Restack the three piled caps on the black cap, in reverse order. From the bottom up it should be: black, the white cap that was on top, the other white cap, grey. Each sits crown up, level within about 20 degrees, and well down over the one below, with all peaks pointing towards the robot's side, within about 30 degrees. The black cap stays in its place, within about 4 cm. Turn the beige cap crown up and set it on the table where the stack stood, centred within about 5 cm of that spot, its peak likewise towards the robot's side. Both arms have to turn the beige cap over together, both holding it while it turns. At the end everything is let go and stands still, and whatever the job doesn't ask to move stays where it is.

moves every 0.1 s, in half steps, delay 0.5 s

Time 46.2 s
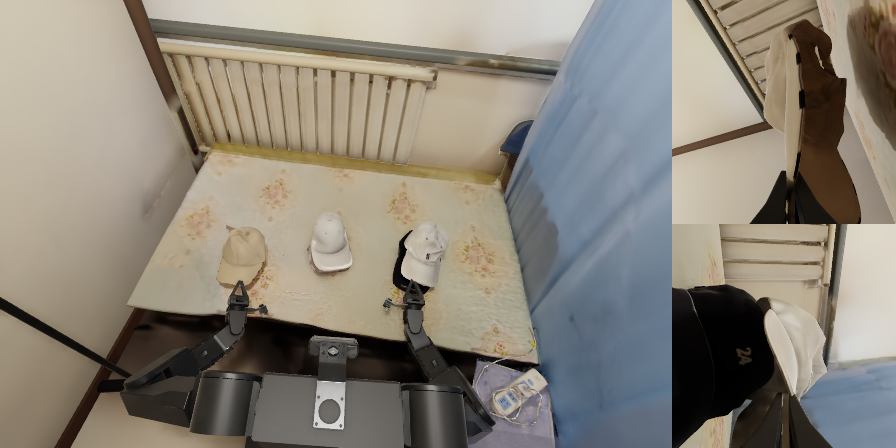C552 R577778399510482598495402483004e603761288 L418780398496488599463593510004e380740303

R502514504496500500540
R502506502494500502540
R502508502488502503540
R502508502486500503523
R500494500492498502510
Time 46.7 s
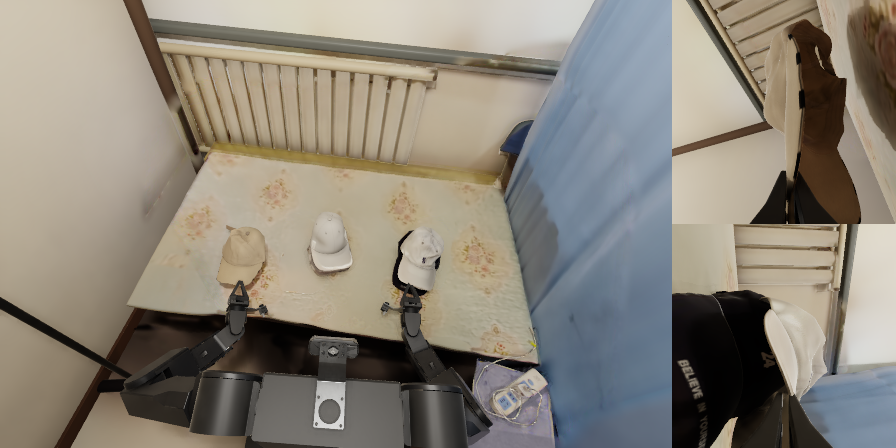C552 R575783399508484598497401484004e602762288 L418780398496488599463593510004e380740303

R506498500490500501500
R508504500486500501500
R504504498488500501500
R506498498494500500500
R506498498
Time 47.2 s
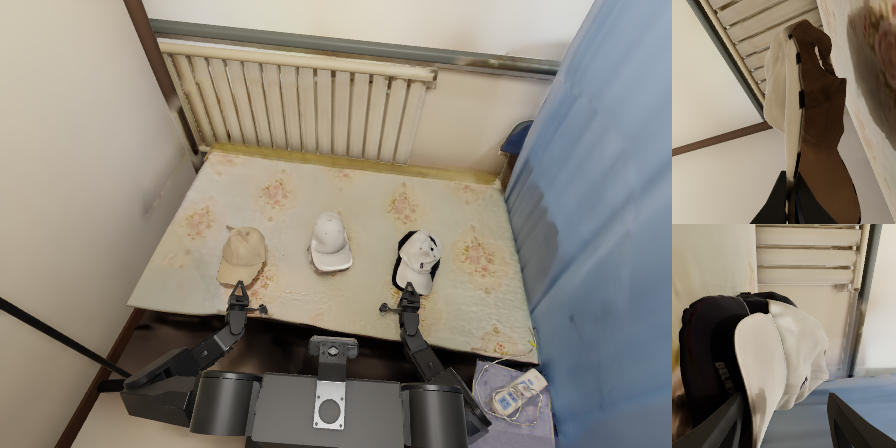C552 R574787399509493599498400493053e602762288 L418780398496488599463593510004e380740303

R506498498
R506498498
R506498498
R506498500
R504498500
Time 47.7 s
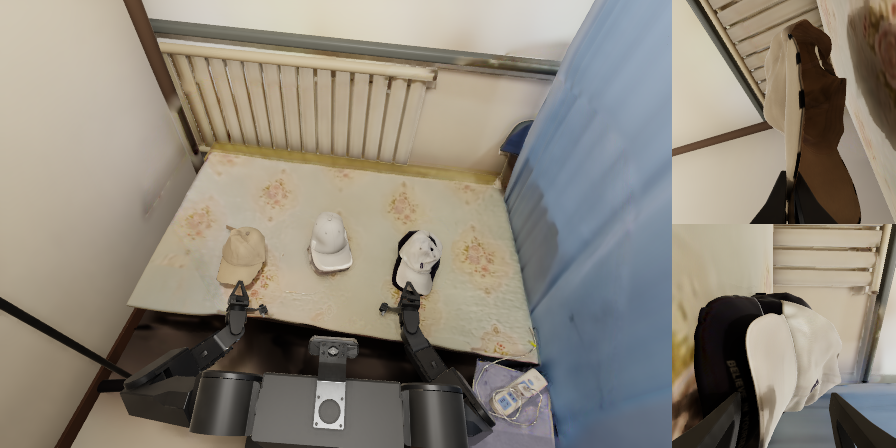C552 R574788400509502600498400502055e604761288 L418780398496488599463593510004e380740303

hold
hold
R499500482
R498504464500500502500
R483498449498496502500
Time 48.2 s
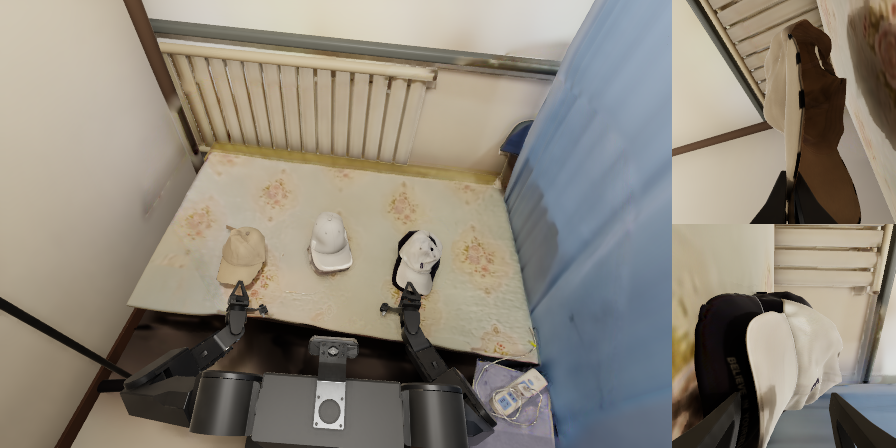C552 R575788399509502600498400502055e605761287 L418780398496488599463593510004e380740303

R471488448498494500500
R445468477502486500500
R428466506502480500500
R425466520502482502500
R424462529504482502500
R415468527504480502500
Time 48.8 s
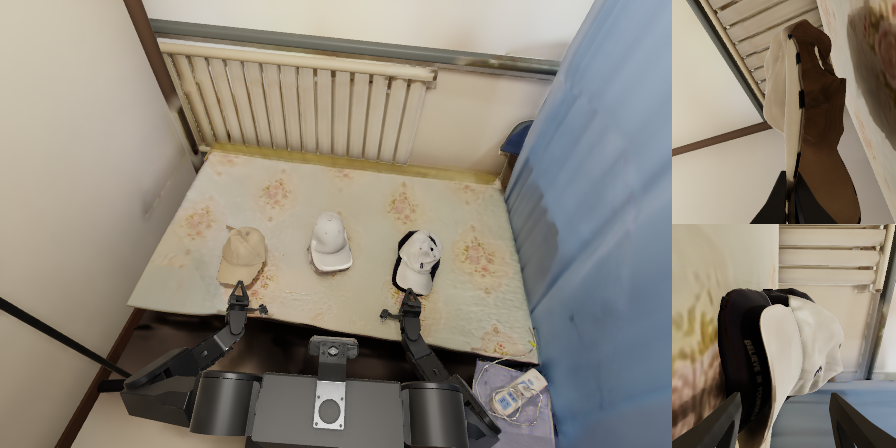C552 R574789392508504600499400504055e606760283 L418780398496488599463593510004e380740303

R409474525504480502500
R411480525502480502500
R413484527502480502500
R413486527502480502500
R415496527500482502500
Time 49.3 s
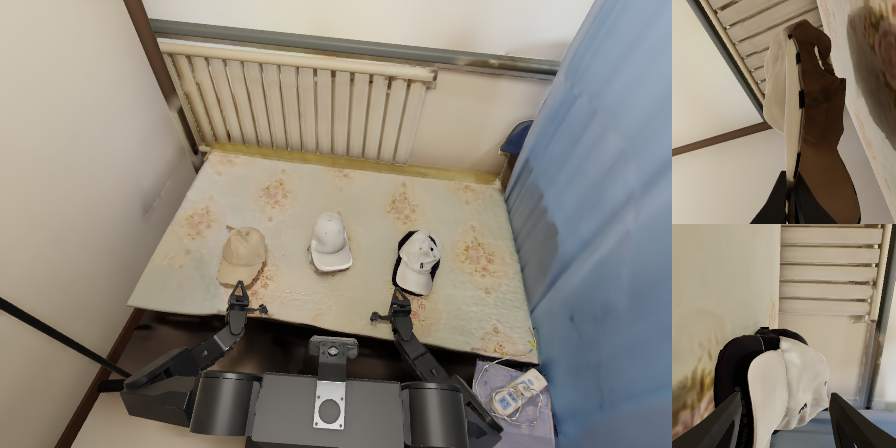C552 R560785392495507600498400507055e606760284 L418780398496488599463593510004e380740303

R419506527500482500500
R421512527500482500500
R423518527500482498500
R424522529500484498500
R427524526498484500500
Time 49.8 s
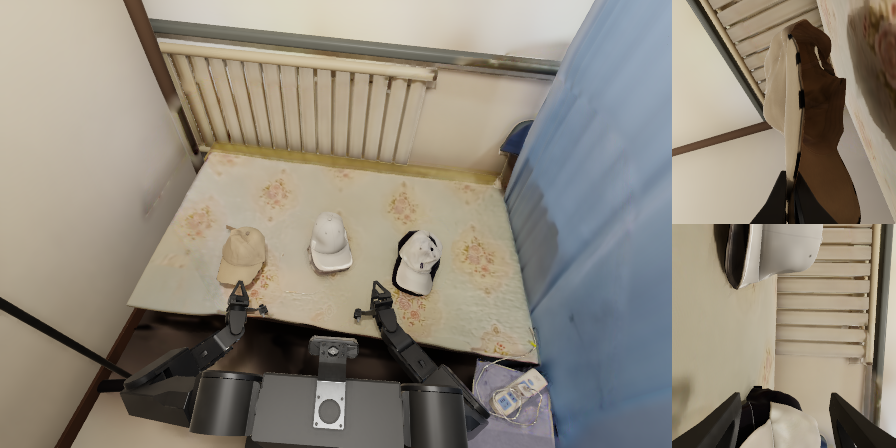C552 R540782397478507597498400506055e600762293 L418780398496488599463593510004e380740303

R453516519498490500500
R466512528
R468510534500496498500
R460506536
R466502532502496498500
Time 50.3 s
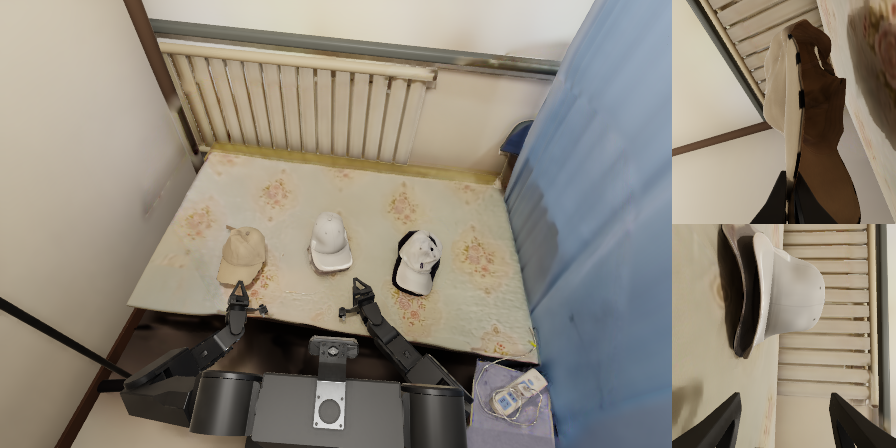C552 R522785401462507592498400507055e592764302 L418780398496488599463593510004e380740303

R479506523
R483506521
R485500521
R481496523
R481496521
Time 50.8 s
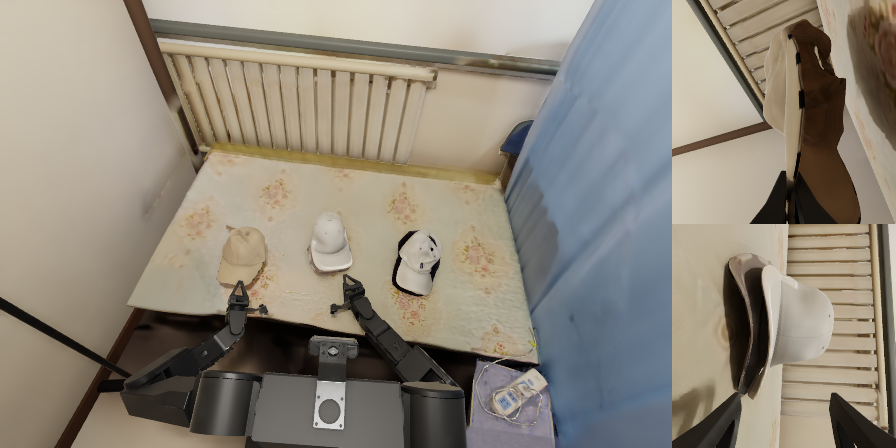C552 R513788407457508590497400508055e585765308 L418780398496488599463593510004e380740303

R483498521
R483500521
R487498517
R487496513
R488496509
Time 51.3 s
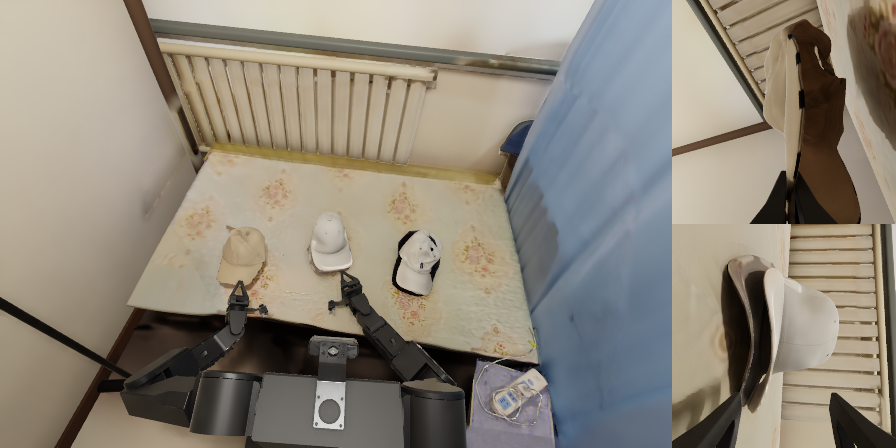C552 R512789410458509590497400508055e583765311 L418780398496488599463593510004e380740303

R488498507
R488494507
R488494507
R492496506
R496498504
